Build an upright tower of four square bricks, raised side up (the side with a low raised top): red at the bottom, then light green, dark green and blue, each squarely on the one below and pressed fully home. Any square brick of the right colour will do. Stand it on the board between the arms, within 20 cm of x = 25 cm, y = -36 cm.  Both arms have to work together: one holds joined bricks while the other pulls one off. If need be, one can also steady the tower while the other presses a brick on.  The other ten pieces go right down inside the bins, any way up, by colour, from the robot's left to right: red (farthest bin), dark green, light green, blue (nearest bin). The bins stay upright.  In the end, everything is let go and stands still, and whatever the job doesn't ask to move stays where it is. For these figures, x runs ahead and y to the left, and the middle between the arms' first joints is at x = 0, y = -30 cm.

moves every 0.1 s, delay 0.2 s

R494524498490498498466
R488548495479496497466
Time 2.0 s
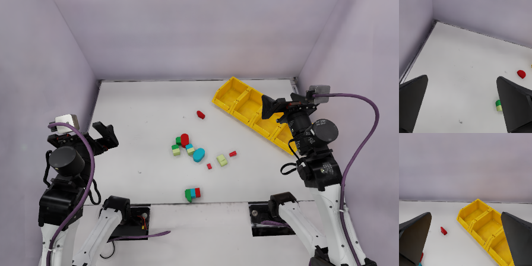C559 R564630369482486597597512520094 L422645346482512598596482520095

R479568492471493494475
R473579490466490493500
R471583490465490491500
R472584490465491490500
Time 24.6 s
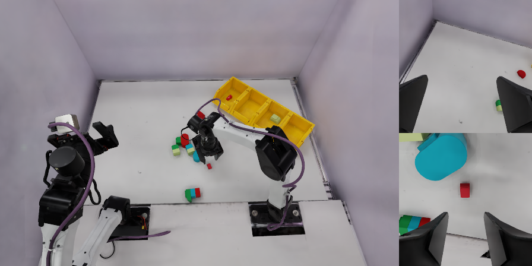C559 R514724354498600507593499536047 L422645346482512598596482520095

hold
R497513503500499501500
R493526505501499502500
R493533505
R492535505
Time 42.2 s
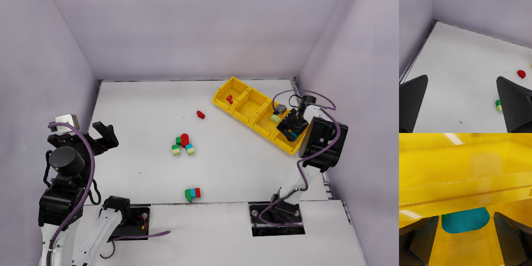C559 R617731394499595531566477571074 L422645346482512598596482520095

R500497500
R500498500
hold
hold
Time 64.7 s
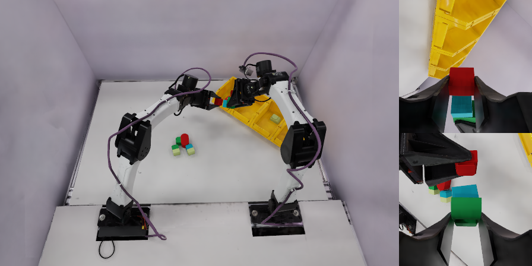C559 R536689404437571532577554533031 L524699417566562542517432571031

R514498499505498494490
R528498498509497489490
R543507512515495478490
R554514526519494469490 L500498500
R562520541522491460490 L500498500
R566525553523489454490
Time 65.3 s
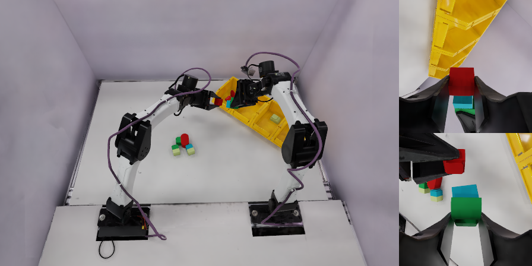C559 R545692407446575537582538542031 L524699417566562542517432571031

R568532561520488451490
R570535564518489450490
R562535563516490455490
R555533560514492460490
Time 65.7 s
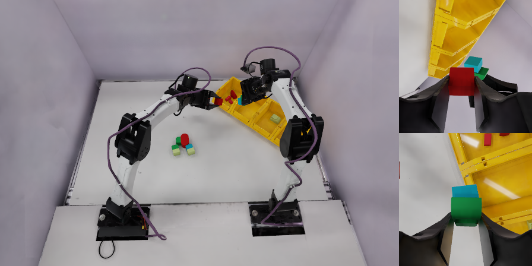C559 R558702420469584544584502554031 L524698417566561542517432571031

R542533550511494470490
R531532542509497478490
R522533530507499485490
R517533523505500490490
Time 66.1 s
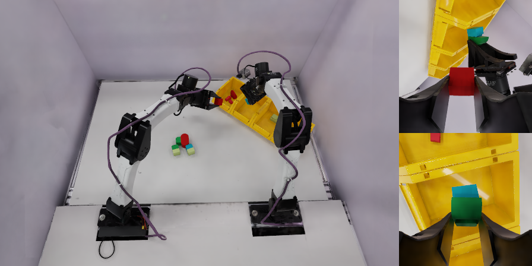C559 R569718433488587548575477562031 L524698417566561542517432571031

R514531515503501492490
R512531510501501494490
R512521506500502494490
R511510505501502495490
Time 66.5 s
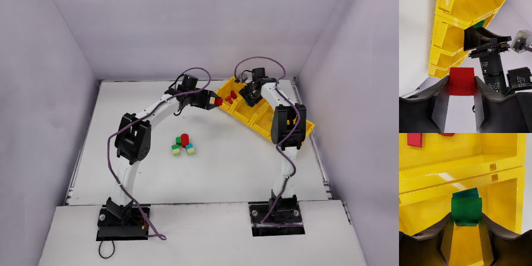C559 R570728437491586550573472562031 L524698417566561542517432571031

R511505504501502495514
R511505502500502495512
R511505501500502495512
R511506500499502495500
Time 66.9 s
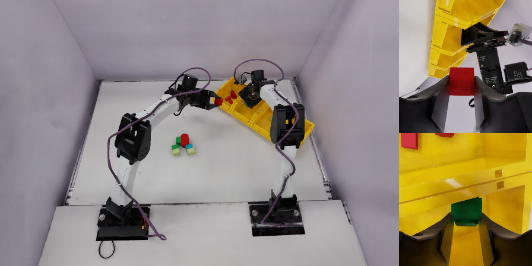C559 R570729439491585551573471562041 L524698417566561542517432571031

R510505500499502495500
R507504500499502496500
R504501500
R501498501
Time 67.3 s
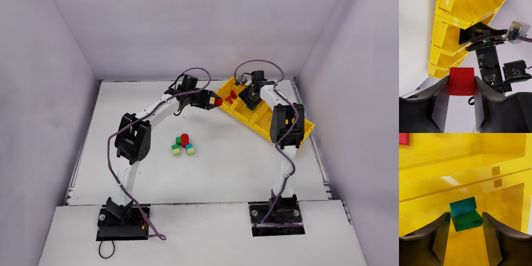C559 R573731439495586550573469561042 L524698417566561542517432571031

R499496501
R498496501
R498496501
R498496501
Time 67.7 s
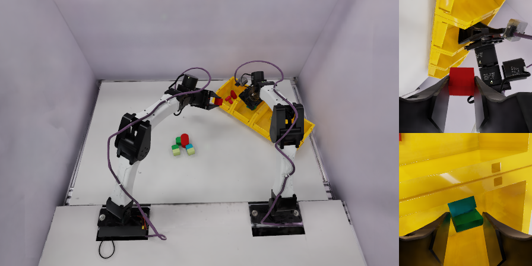C559 R573731438497587550573468561042 L524698417566561542517432571031

R498496501
R498496501
R498496501
R499497501
R499498501
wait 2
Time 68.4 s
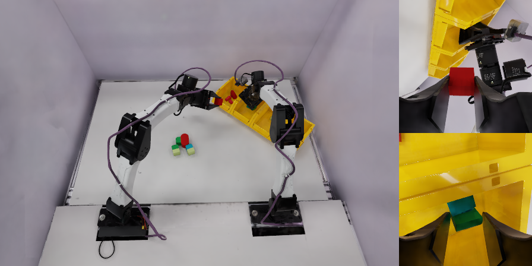C559 R573730439497586550573468560042 L524698417566561542517432571031

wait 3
R500484490498500502500 L481501502492500498490
R499469480495501502500 L462502503485499497490
R490446479498505508526 L446499510482497495490
R479424482503508514526 L435495518483494495490
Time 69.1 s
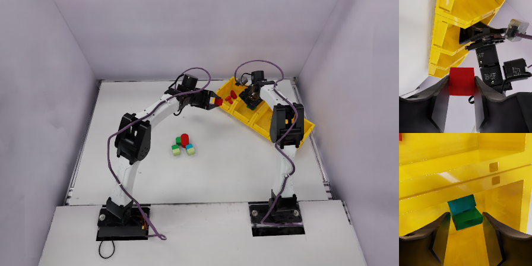C559 R574731437497588547573469562042 L522699417568562540517434573031

R457413481506513525518 L447490517487495495490
R438415477507516532500 L465487512491497495490
R419429470502516539500 L486490503494500496490
R409443465497515543500 L498497496495502498490
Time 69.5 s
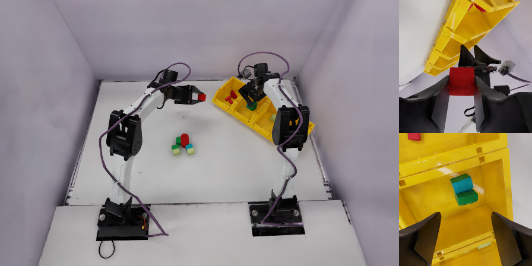C559 R568711433490585551583478552068 L501698425566564539507443582031

R407452462491515545500 L502502494495502499490
R411455462488515545500 L502502496496502499490
R415455463486513542500 L502502497497501499490
R417453465486510540500 L502501498497501499490
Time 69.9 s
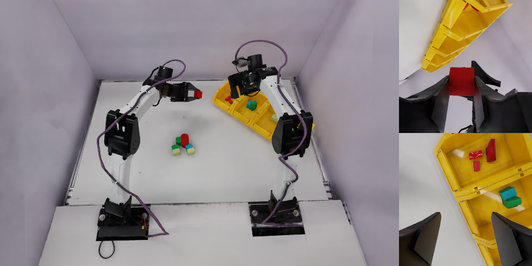C559 R542695425466578553591512540068 L500697425567564537507444583031

R427461474489507533500 L502502499
R436467484492504527500 L501502499
R452477495496502518500 L500505500
R464486503499501513500 L500508500
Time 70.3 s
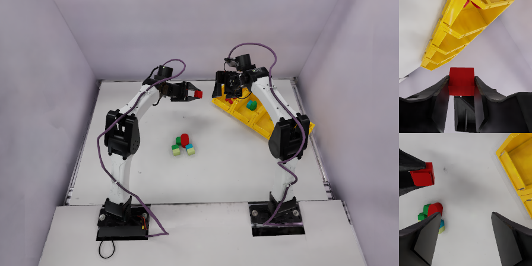C559 R521689417449573546586543528068 L501695424568563536507445583031

R477496506500500508500 L500508500
R485505505499500505500 L500508501
R489505503499499504500 L500507501
R490501502500499503500 L500505501
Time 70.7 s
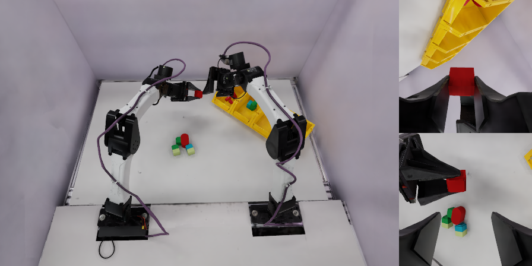C559 R514686417444569546583550526068 L501696424568564535507446584031

R491499502501499503500
R491499502501498503500
R492499501501498503500
R494500501
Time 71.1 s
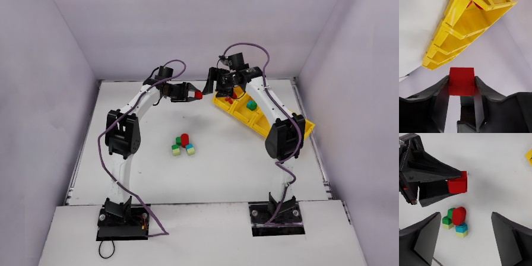C559 R513686417443568547582551526068 L501697424568564535507446584031

R496501500
hold
hold
R501502499
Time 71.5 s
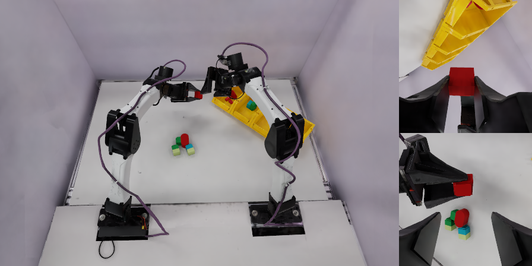C559 R511685418441566546581553528068 L501697424568564535507447584031

R502502499
R501503499
R501503499
R501503499
R501502499
R501502499
R495509504
R489514510
R486518512
R485514514
R487504513503502500500
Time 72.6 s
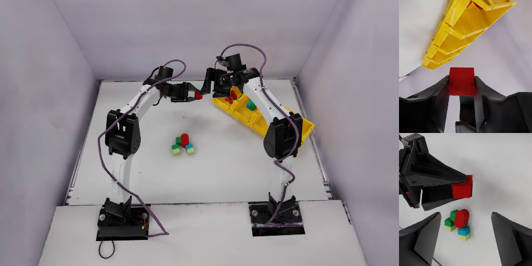C559 R509691418441568544581553526068 L501697424568564535507446584031

R489496514505502501500
R493490513506502501500
R497490512505502500500
R500490510505502500500
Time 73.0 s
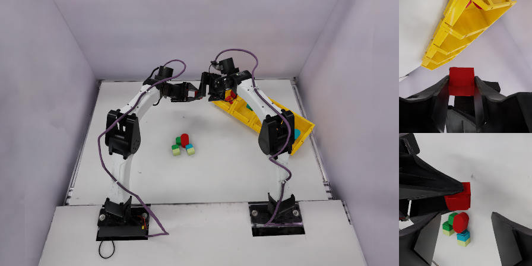C559 R505695420441569542580553526068 L501697424568564535507446584031

R500490509504502500500
R501493507503502499500
R501493507503503499500
R502493506503502499460
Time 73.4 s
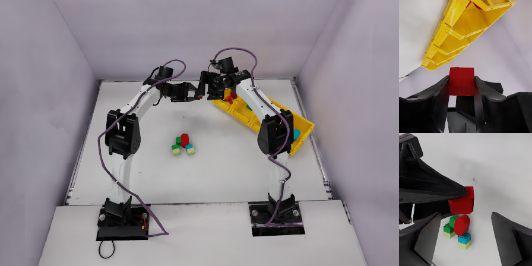C559 R505694421441568543580553527068 L501697424568564535507446584031

R502496503502502499460
R501497501501501500460
R500497500501500500470
R499497500501500501475
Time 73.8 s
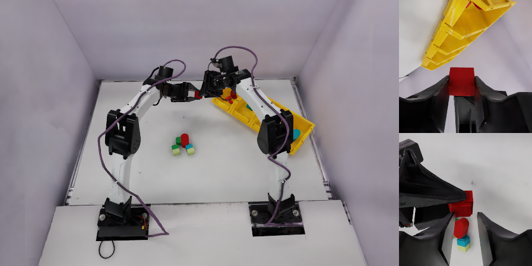C559 R505694422442568545581552526017 L501697424568564535507446584031

R499497500501500501491
R499497500
R500498499
R500498498
